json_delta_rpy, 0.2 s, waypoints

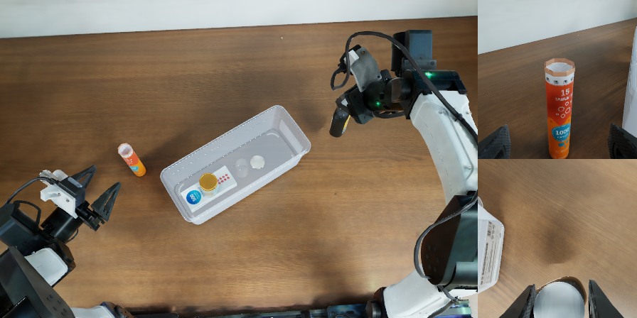R 435 -218 164, 42 34 -84, 57 -82 -5, 31. L 300 291 121, 80 -59 -13, -59 -81 0, 63. Camera 36 25 893, 36 -1 -93, -5 -100 0

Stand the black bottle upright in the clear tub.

{"right": {"position": {"x": 5.0, "y": 24.5, "z": 67.7}, "rotation": {"roll": 1.8, "pitch": -8.1, "yaw": 9.7}, "grip": 0.00}, "left": {"position": {"x": -0.1, "y": -0.1, "z": 0.1}}}
